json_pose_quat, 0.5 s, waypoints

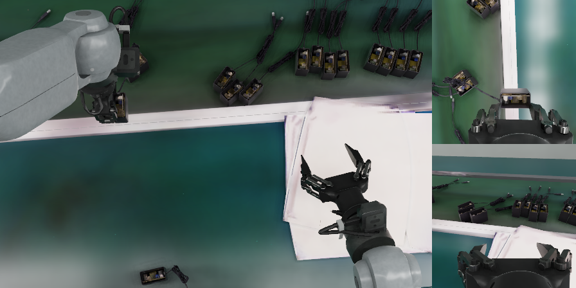R 416 -205 103, 81 15 -57, 18 -98 0, 89. L 522 193 156, 1 0 -100, -100 3 -1, 49. Camera 166 25 1252, 24 -2 -97, -8 -100 0
{"right": {"position": [0.416, -0.205, 0.103], "rotation": [0.041, -0.882, -0.081, -0.462], "gripper": 0.089}, "left": {"position": [0.522, 0.193, 0.156], "rotation": [0.004, -0.696, 0.718, -0.004], "gripper": 0.049}}

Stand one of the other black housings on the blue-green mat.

{"left": {"position": [0.422, 0.171, 0.140], "rotation": [-0.003, -0.447, 0.895, -0.001], "gripper": 0.007}}
